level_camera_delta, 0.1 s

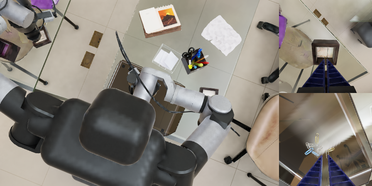R 26 1373 105, -2 100 1, 82 1 58, 16. L -464 1342 366, 0 100 -1, 43 0 -90, 7. Camera 1408, -1 100 8, 100 1 0

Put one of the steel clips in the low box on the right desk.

R509503497499504499499 L500500500500500500498
